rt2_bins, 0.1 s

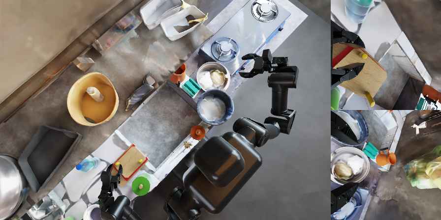R 262 -545 411, 70 40 -59, 48 -88 -3, 94. L 373 402 258, 42 -48 -77, -76 -65 0, 41. Camera 245 97 1472, 13 -13 -98, -71 -70 0

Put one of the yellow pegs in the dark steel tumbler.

0 128 128 128 128 128 128 0 130 126 125 128 128 128 159
